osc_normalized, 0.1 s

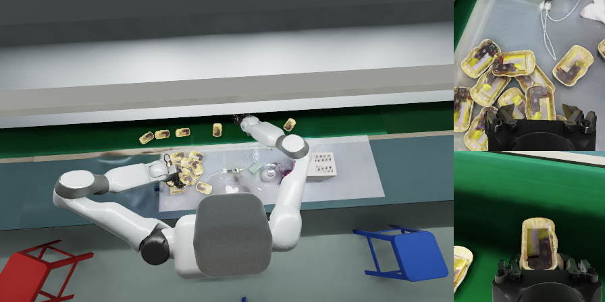R 724 -147 44, 54 13 -83, 25 -97 1, 57. L 325 222 95, 8 -28 -96, -96 -28 0, 82. Camera 53 -32 1374, 32 -1 -95, -6 -100 -1

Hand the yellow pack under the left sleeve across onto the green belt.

[0.025, -0.007, -0.028, 0.009, -0.015, -0.085, 0.11, -0.015, 0.034, -0.010, 0.017, 0.004, 0.014, -0.82]
